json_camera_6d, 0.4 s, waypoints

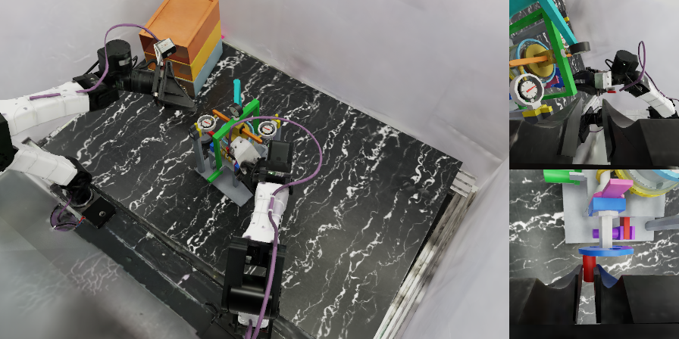R 2 40 1127, -40 -9 91, 68 -70 23, 15. L -156 -163 1048, 99 12 6, 8 -15 -99, 26. Camera 1105, 1 -53 -85
{"right": {"position": [0.002, 0.040, 1.127], "rotation": [-0.614, -0.712, -0.339, 0.679, -0.696, 0.233], "gripper": 0.015}, "left": {"position": [-0.156, -0.163, 1.048], "rotation": [0.113, -0.980, 0.161, 0.080, -0.153, -0.985], "gripper": 0.026}}

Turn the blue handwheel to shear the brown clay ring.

{"right": {"position": [0.001, 0.040, 1.127], "rotation": [-0.614, -0.713, -0.340, 0.679, -0.696, 0.233], "gripper": 0.008}, "left": {"position": [-0.156, -0.163, 1.048], "rotation": [0.114, -0.980, 0.162, 0.079, -0.153, -0.985], "gripper": 0.026}}
